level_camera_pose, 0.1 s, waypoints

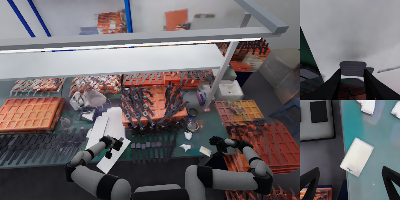R 446 1078 403, -49 87 1, 2 0 100, 89. L -256 1137 459, 18 93 32, -87 0 49, 32. Camera 1179, -1 78 63, 100 1 0
R611769351451587501502500600089 L436784365518593532413500549032

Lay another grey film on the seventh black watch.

R612769351451587501501500600089 L450782367516593533410499544027
